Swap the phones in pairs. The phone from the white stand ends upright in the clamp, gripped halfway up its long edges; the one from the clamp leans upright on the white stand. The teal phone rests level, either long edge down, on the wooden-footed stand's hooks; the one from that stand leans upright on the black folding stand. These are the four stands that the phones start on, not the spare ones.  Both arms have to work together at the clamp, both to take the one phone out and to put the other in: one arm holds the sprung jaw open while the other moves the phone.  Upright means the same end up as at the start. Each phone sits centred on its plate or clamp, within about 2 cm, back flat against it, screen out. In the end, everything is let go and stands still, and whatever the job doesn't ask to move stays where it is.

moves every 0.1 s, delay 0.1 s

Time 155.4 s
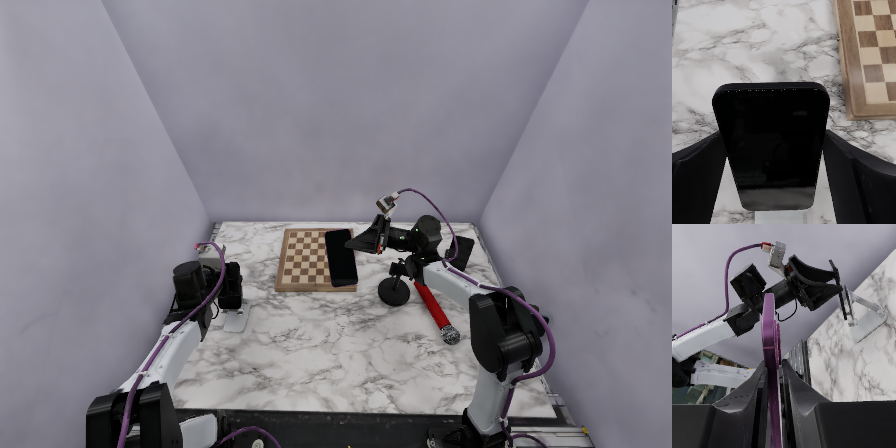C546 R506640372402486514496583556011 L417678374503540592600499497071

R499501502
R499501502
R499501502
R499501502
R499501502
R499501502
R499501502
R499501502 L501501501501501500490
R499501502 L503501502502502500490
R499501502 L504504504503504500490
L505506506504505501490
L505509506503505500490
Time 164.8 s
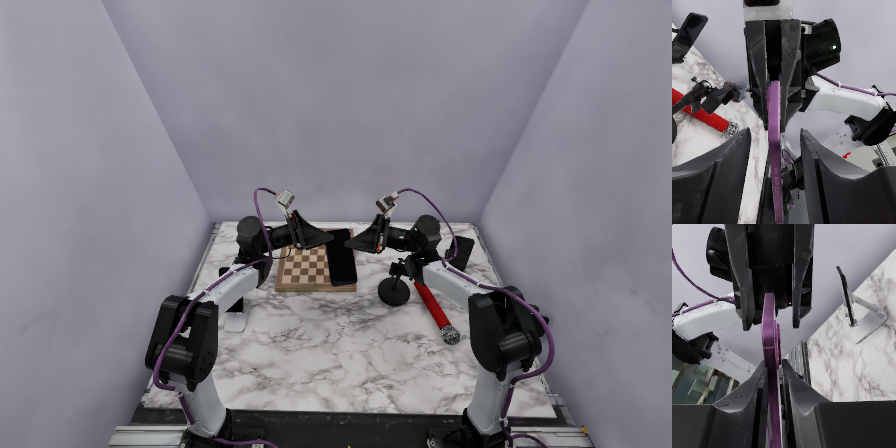C546 R506640373402486514496583555011 L497637377595485527503418443039

hold
L500500499500500500461
L500500499500500500461
L500500499500500500475
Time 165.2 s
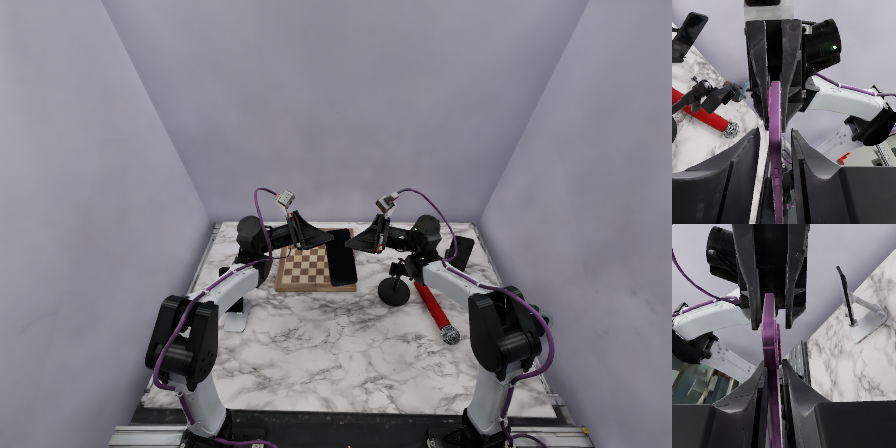C546 R506640373402486514497583556011 L497637377595485527503418443008

L500500499500500500493
L500500499500500500493
L500500499500500500493
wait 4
R500500499500500500528
R500500499500500500528
R500500499500500500525
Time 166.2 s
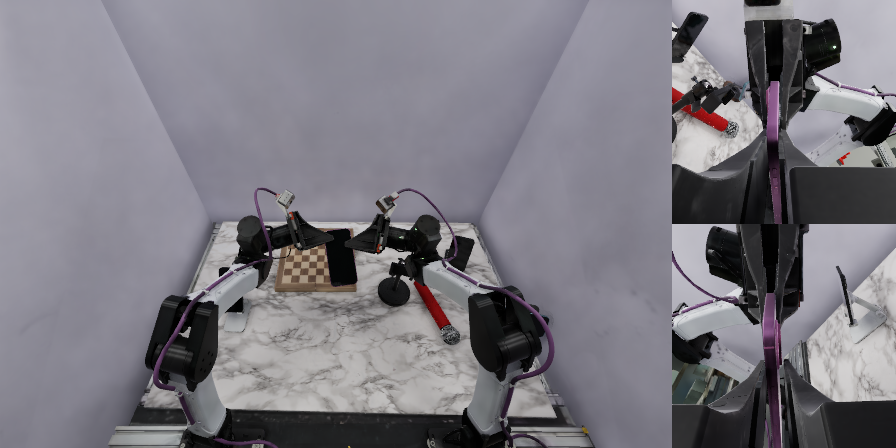C546 R506640373402486514496584555036 L497637377595485528504418443008

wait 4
R502500499
R504500498
R509501497501499500500
R514502496
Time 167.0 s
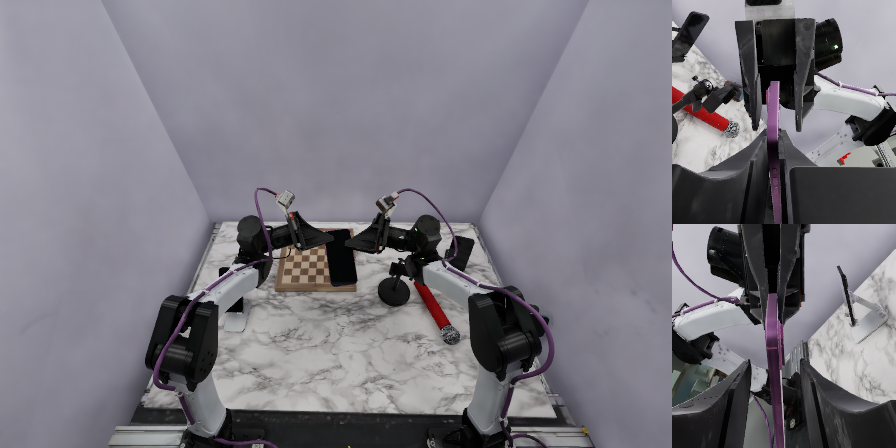C546 R506639373402486514496583555038 L497637377595485528504418443008

R521503495501499500500
R527506494
R532506495502504501500 L500498499
R534505495505508502500 L500498499
